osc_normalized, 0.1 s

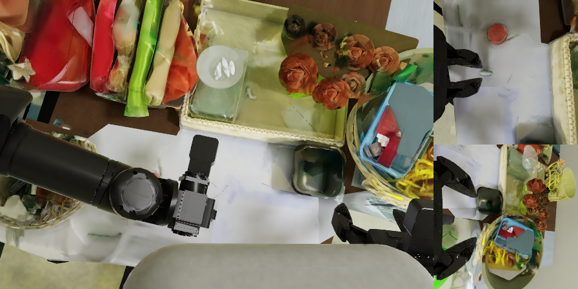R 272 -221 182, 57 10 -81, 16 -99 -1, 92. L 177 94 54, 0 -1 -100, 4 -100 1, 23. Camera 161 43 955, 19 5 -98, 27 -96 0

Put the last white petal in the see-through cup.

[0.000, 0.000, 0.000, 0.000, 0.000, 0.000, -1.00, 0.002, 0.001, -0.062, 0.011, -0.002, -0.037, 0.51]
